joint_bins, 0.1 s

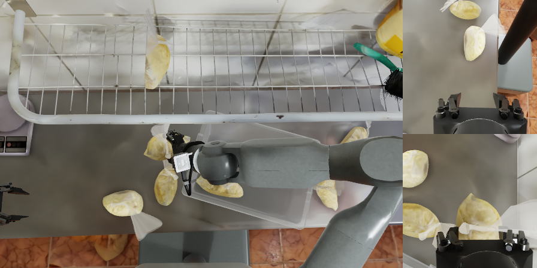R joints 51 60 -92 120 65 -35 -4, 417 91 156, 32 48 -82, 87 19 45, 69. L joints 43 39 17 -103 -50 -19 68, 232 473 213, -1 -42 -91, -99 -12 6, 63. Camera 163 -5 1158, 28 -2 -96, 0 -100 2

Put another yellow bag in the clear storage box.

149 123 118 134 131 130 114 81 128 128 128 128 128 128 128 183
